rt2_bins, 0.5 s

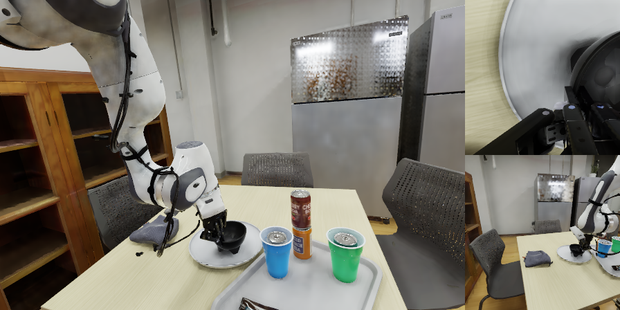R 571 -68 69, 24 -4 -97, 96 -16 25, 6. Camera -12 -339 501, 92 32 -24, 30 -95 -10

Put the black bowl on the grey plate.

0 129 128 128 128 128 128 254
